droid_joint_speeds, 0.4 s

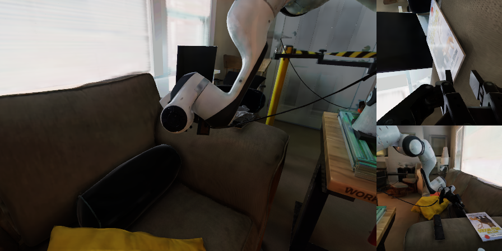R joints 27 64 11 -82 -81 94 61, 642 165 474, 42 -85 -31, -9 30 -95, 29. Camera 235 795 756, 49 -77 -41, -84 -54 1

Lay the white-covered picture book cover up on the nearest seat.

[0.20, 0.60, -0.23, 0.68, -0.07, -0.36, -0.10, 0.67]
